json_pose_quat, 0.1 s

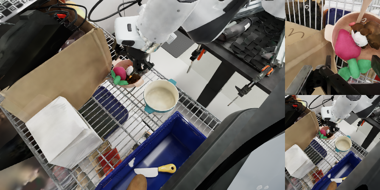R 697 -193 108, 21 -38 -90, -18 89 -42, 70. Camera 893 129 611, -30 -34 -89, -76 65 0
{"arm": {"position": [0.697, -0.193, 0.108], "rotation": [0.087, -0.110, 0.969, -0.206], "gripper": 0.070}}

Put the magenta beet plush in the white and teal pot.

{"arm": {"position": [0.705, -0.201, 0.077], "rotation": [0.120, -0.129, 0.963, -0.203]}}
